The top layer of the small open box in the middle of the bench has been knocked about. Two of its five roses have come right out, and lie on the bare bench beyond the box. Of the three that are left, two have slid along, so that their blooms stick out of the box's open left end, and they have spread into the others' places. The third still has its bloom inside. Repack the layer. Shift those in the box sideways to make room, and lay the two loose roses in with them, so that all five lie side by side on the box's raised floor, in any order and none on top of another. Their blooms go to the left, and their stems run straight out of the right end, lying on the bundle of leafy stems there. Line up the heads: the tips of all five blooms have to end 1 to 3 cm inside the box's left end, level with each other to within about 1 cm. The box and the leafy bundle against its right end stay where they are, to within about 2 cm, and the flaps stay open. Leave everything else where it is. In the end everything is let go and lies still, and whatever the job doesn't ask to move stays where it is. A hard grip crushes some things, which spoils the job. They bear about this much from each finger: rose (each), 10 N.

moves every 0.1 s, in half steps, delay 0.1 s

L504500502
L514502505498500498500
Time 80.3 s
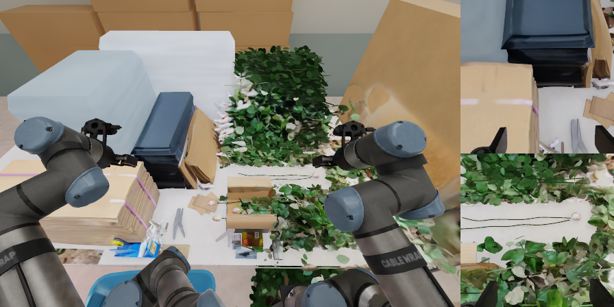C547 R590634359502588548600500495087 L406631360499588548600502499087

L533506510496500496500
L553510517492500494500
L577512524490500493500
L602516529486500491500
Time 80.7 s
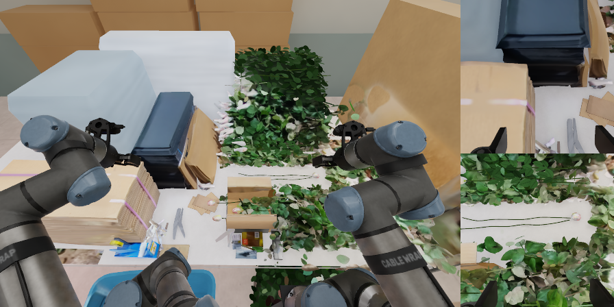C547 R590634359502588548600500495087 L411632361500589546600500499087

L624520532484500491500
L648522531482500493500
L668526530482500495500
L689528523482500497500
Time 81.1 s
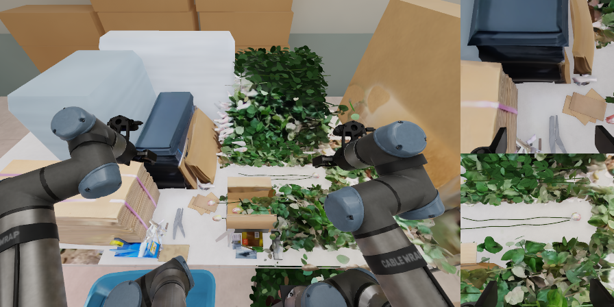C547 R590634359502588548600500495087 L426634364504592540600496499087

L707530516484500499500
L720530503486500501500
L732530490488498503500
L737530476492498504500
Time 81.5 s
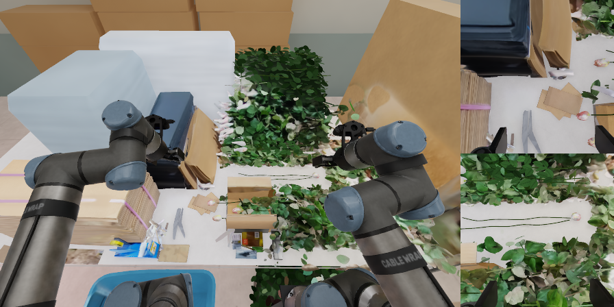C547 R590634359502588548600500495087 L450638366504594533600496500087

L738530460494498506500
L734528446498498506500
L725528435502500506500
L709526426504500506500
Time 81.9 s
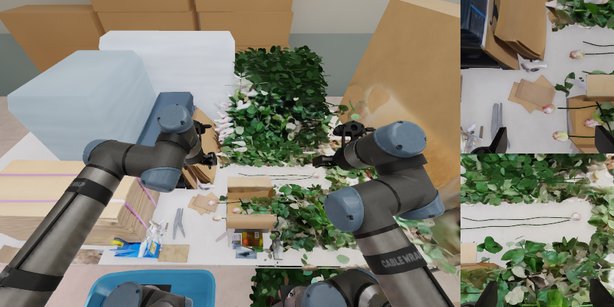C547 R590634359502588548600500495087 L478642362502595531600498500087

L688522423506500504500
L662520424506500504500
L631516433506500502500
L596510449
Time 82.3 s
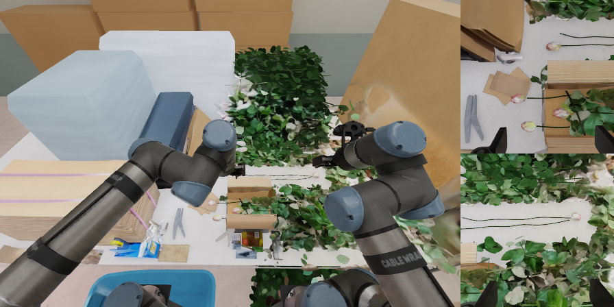C547 R590634359502588548600500495087 L500645353500595533600500500087

L560506467
L535504480
L518502491
L510500496
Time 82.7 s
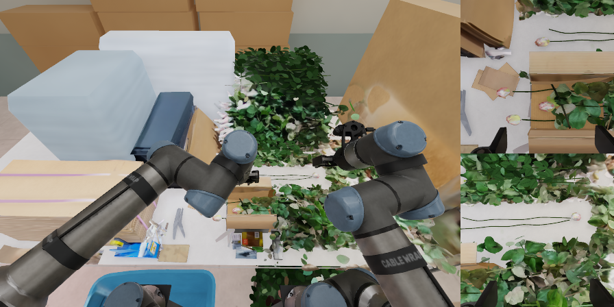C547 R590634359502588548600500495087 L507645349500594534600500500087

L506500498
hold
hold
hold
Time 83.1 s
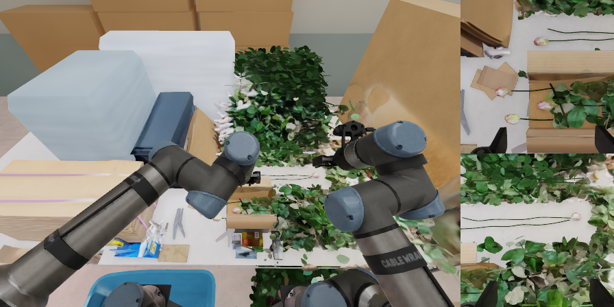C547 R590634359502588548600500495087 L508645348500594534600500500087

hold
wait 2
R498504500500492500460
R496508500500484500460
R492516502500470500460
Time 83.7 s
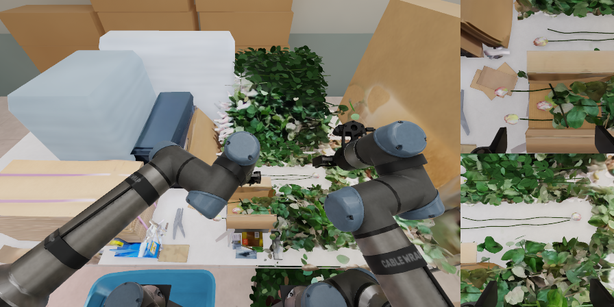C547 R590634359501587548600500497087 L508645348500594534600500500087

R490524502500458500490
R488530505498448498460
R486532505498442498467
R486534505500438498479
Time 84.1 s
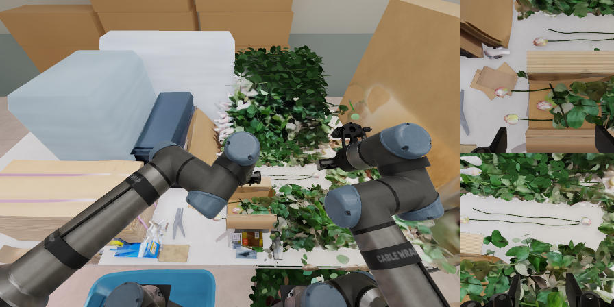C547 R588636360493588548599500515048 L508645348500594534600500500087

R484534503500436500479
R484534503500436500490
R484534503500436500500
R484534503500436500500
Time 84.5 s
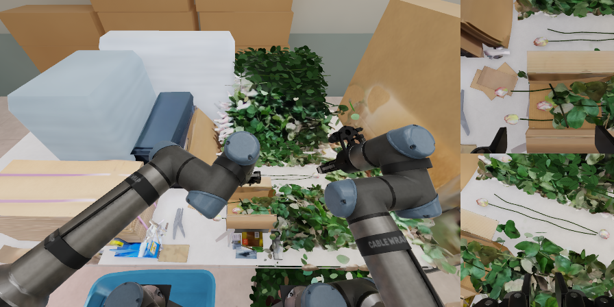C547 R586640360481588544592499540027 L508645348500594534600500500087

R486536503500434500500
R486536503500434500500
R486534503498434500500
R486530503500436500500
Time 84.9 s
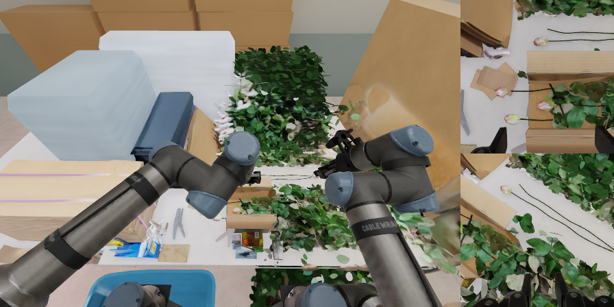C547 R585645360470588537577500564027 L508645348500594534600500500087

R486528505500436500500
R488520503500452500500
R490520502500452500500
R490520502500454500500
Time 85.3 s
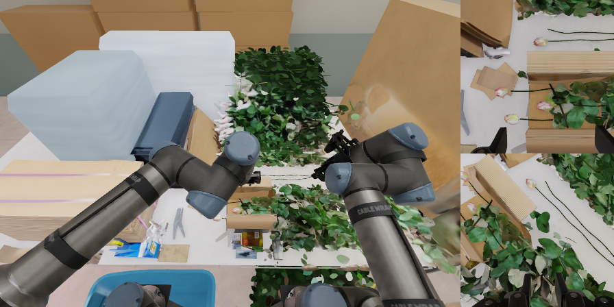C547 R583648361462588528560500580027 L508645348500594534600500500087

R492516502500460500500
R492516502500460500500
R492516502500462500500
R492516502500462500500
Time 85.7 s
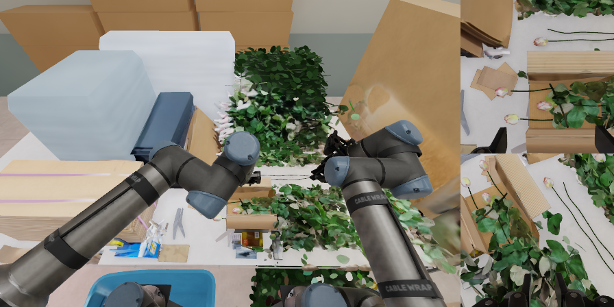C547 R582651361458588521545500589027 L508645348500594534600500500087

R494512502500468500500
R494512502500470500500
R494510502500472500500
R494510502500474500500
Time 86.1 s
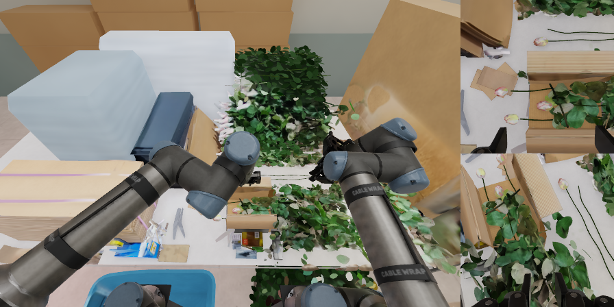C547 R581653361456589515532500595027 L508645348500594534600500500087

R494510502500474500500
R496510502500476500500
R496508502500478500500
R496508502502480500500
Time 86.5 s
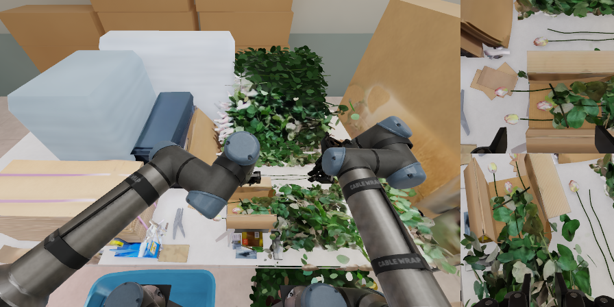C547 R580654361455589510522500598027 L508645348500594534600500500087

R496506502502482500500
R496506502502482500500
R496506502500482500500
R496506502500484500500
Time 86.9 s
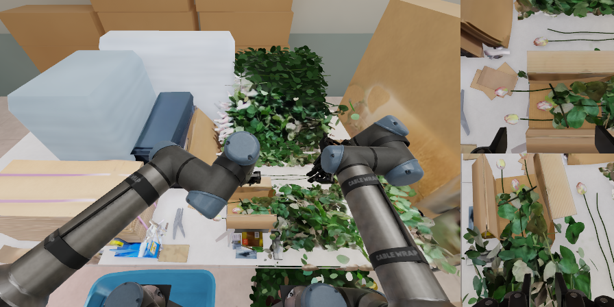C547 R580655361454589507515500599027 L508645348500594534600500500087

R496506502500484500500
R496504502500486500500
R496504502500486500500
R496504502500486500500
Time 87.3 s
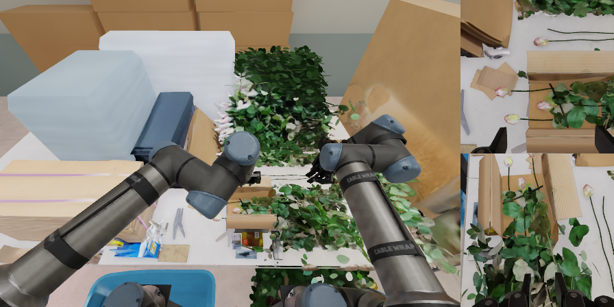C547 R580656361454589504508500600027 L508645348500594534600500500087

R496504502500486500500
R496504502500484500500
R496504502500486500500
R498502502500490500500
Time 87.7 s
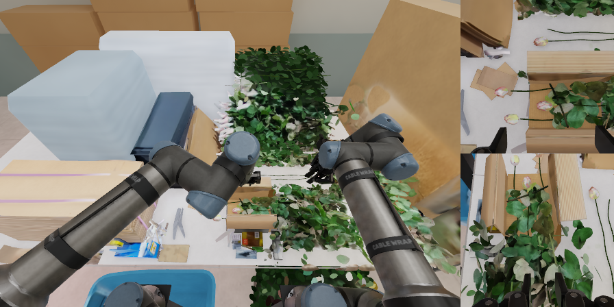C547 R579657361454589501502500600027 L508645348500594534600500500087

R498502502500494500500
hold
hold
hold
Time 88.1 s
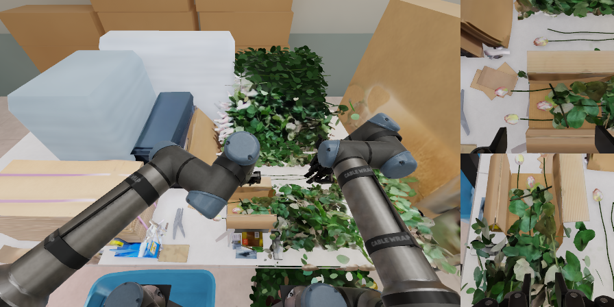C547 R579658361453588500500500600027 L508645348500594534600500500087

hold
R496512498500498496500
R487552485495498484500
R478608467493498470500
R471668445490498454500
R472712427491500440500
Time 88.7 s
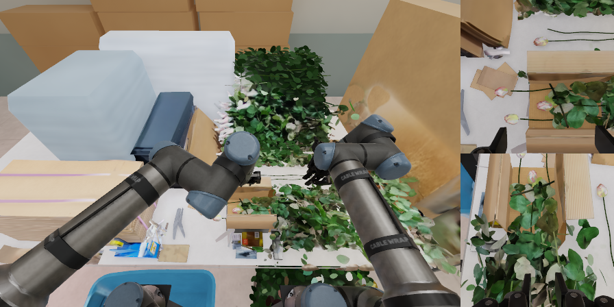C547 R577665359460592497499502600027 L508645348500594534600500500087

R480734419497502434500
R490730418503502434500
R502702428509504439500
R507656444512502453500
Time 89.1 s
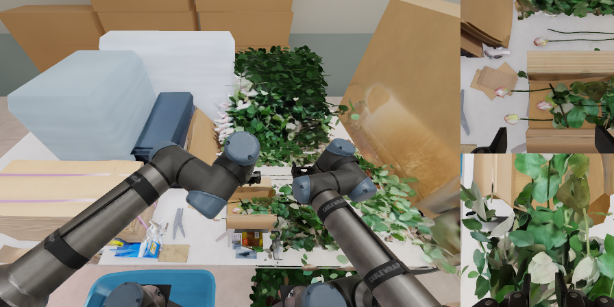C547 R574692350486599496500504600027 L508645348500594534600500500087

R510604463508502468500
R507562478507502482500
R505534486503502490500
R504518492
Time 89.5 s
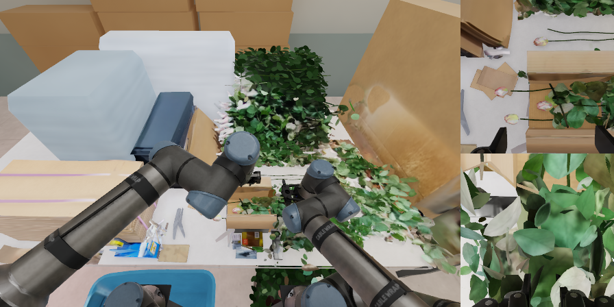C547 R575703346499600500501500600027 L508645348500594534600500500087

R504510494
R502508496
R502506496
R502504496
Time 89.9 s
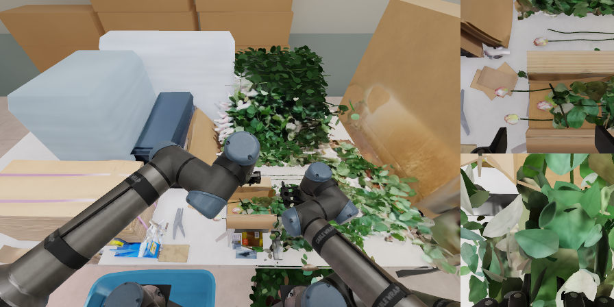C547 R575704346500600500501500600027 L508645348500594534600500500087

hold
hold
hold
hold
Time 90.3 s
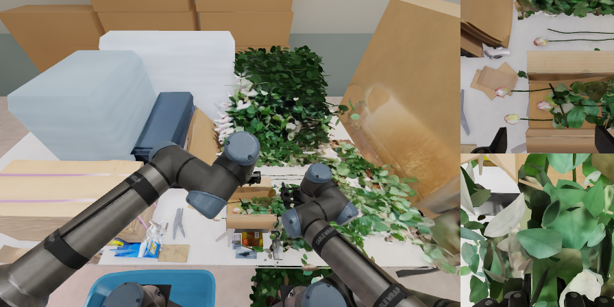C547 R576705345500600500501500600027 L508645348500594534600500500087

hold
R498520502
R498558502
R500578502
R500570500
R500552500
R500530498
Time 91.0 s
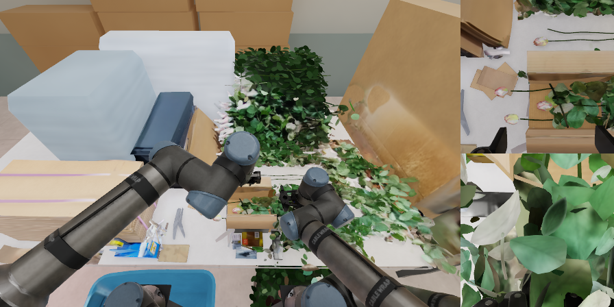C547 R575713346500600500501500600027 L508645348500594534600500500087

R500516500
R500508500
R500504500
hold
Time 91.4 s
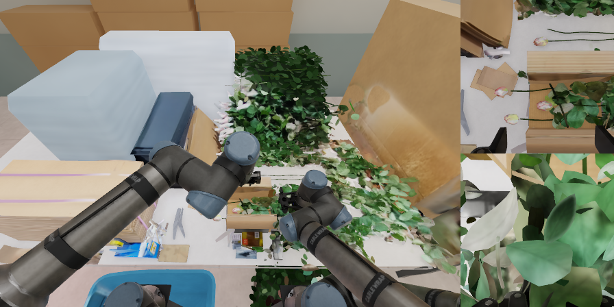C547 R575715346500600500501500600027 L508645348500594534600500500087

hold
hold
hold
R500500500500500500478
R500500500500500500478
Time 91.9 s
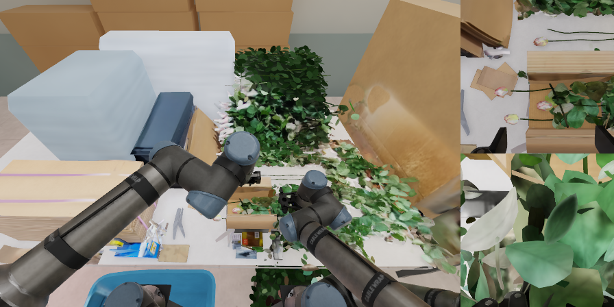C547 R576715345500600500501500600027 L508645348500594534600500500087

R500500500500500500478
hold
R500500500500500500491
hold
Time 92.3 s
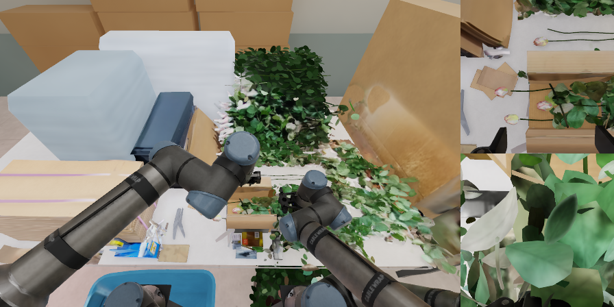C547 R576715345500600500501500600005 L508645348500594534600500500087

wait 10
R528498499
R588496496
R647494485
R663492478
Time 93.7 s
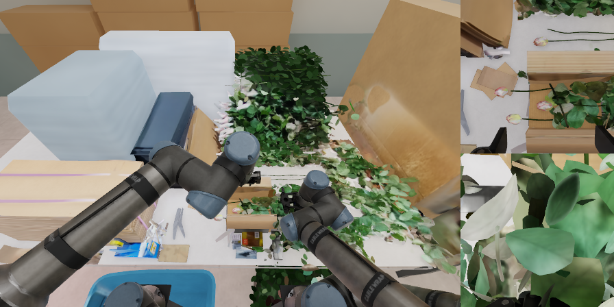C547 R581715345500600500501500600005 L508645348500594534600500500087

R631492481
R587492488
R548494494
R524494499
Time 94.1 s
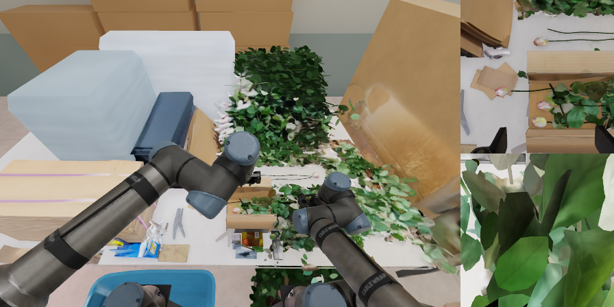C547 R596715342500600500501500600005 L508645348500594534600500500087

R510496502
R504496504
R500498504
R498498502
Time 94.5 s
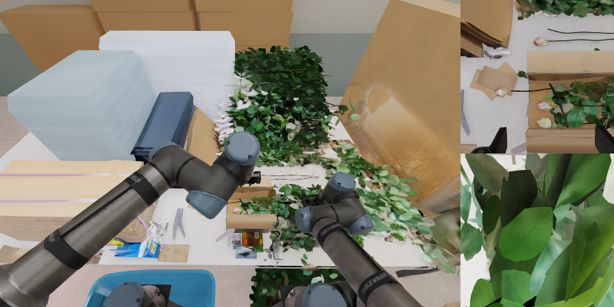C547 R598714342500600500501500600005 L508645348500594534600500500087

R496500502
R496500500
R496500500
hold
hold
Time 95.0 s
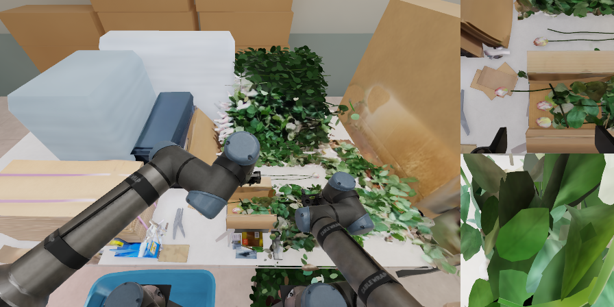C547 R598714343500600500502500600005 L508645348500594534600500500087

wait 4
R502502498
R504502494
R504502492
R504502492
R504502492
R502502494
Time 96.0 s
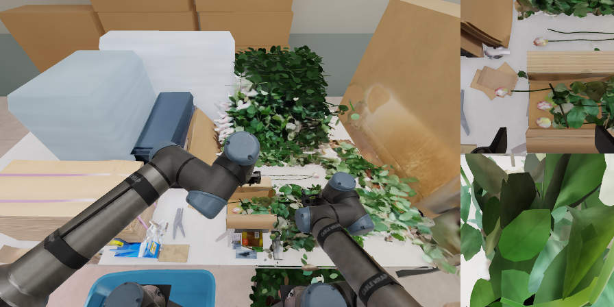C547 R598714342500600500501500600005 L508645348500594534600500500087

R502502494
R500502496
hold
hold
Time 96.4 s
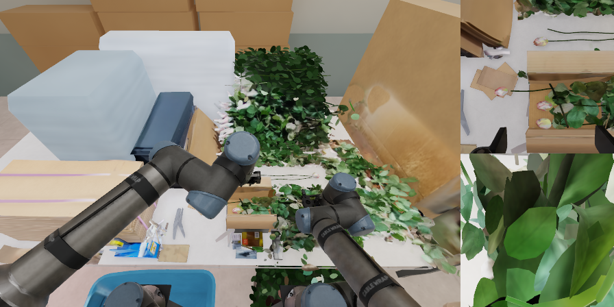C547 R598714342500600500501500600005 L508645348500594534600500500087

hold
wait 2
R500500502500500500514
R500500502500500500507
R500500502500500500507
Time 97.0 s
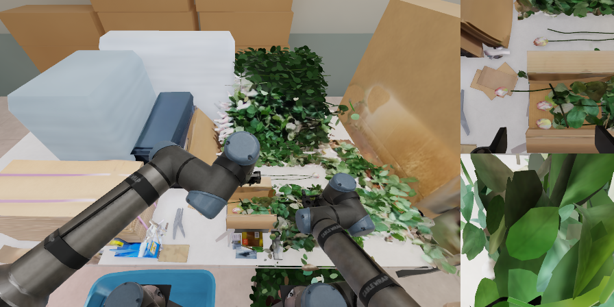C547 R598714342500600500502500600005 L508645348500594534600500500087

R500500502500500500507
hold
hold
hold
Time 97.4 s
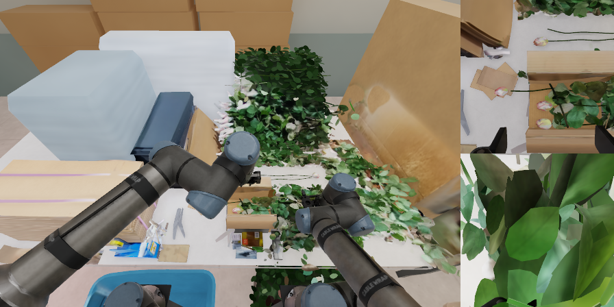C547 R598714342500600500502500600012 L508645348500594534600500500087

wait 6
R500476500
R500452498
R483418511500500500515
R467392524500500500515
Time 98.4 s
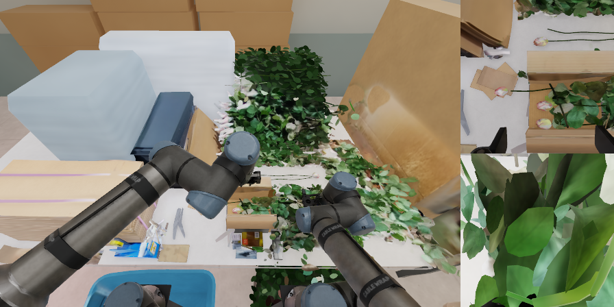C547 R598711342500600500502500600012 L508645348500594534600500500087

R438384547500500500515
R415384566500500500515
R398388581
R386392590
